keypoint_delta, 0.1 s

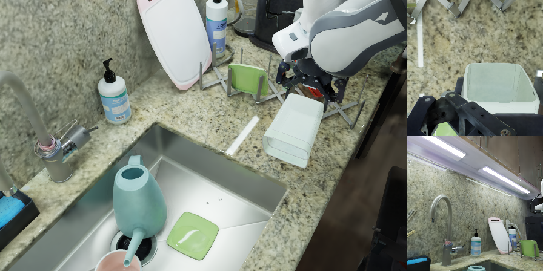R 232 579 617, 7 99 7, 87 -3 -49, 83. Camera 871, 0 74 67, 100 0 0

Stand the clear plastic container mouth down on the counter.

R487494469569485534496486570
